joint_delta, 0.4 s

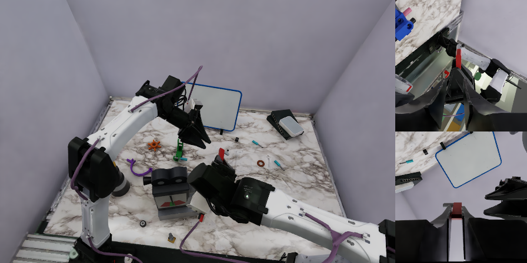R joints 66 80 70 -44 40 -103, 256 -46 258, 76 16 -63, 18 88 44, 15. L joints -24 115 114 -65 60 -42, 314 0 281, -15 -86 -48, 16 -50 85, 24. Camera -77 5 810, 63 4 -78, 9 -100 3

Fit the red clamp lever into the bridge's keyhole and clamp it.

R500500500500500500488 L507513526465520525499
